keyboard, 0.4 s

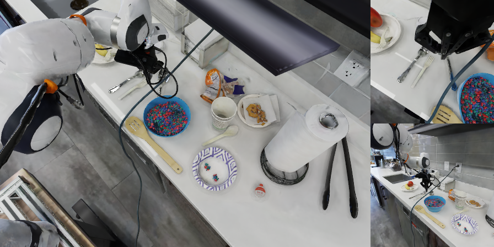R -138 798 612, 3 99 -10, 94 -6 -33, 2. Camera 876, 0 89 45, 100 0 0

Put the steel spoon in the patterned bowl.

> d27 f26 s1 k5 q8 l2 z21
